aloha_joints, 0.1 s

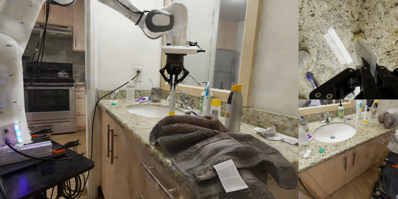R joints -19 21 -25 -100 12 118 -82, 487 -421 157, 0 2 -100, -53 85 1, 8. Camera -217 -814 224, 80 59 -15, 60 -80 4
[-0.332, 0.367, -0.437, -1.751, 0.208, 2.065, -1.435, 0.09]

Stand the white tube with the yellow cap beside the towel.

[-0.289, 0.277, -0.451, -1.902, 0.165, 2.143, -1.358, 0.00]
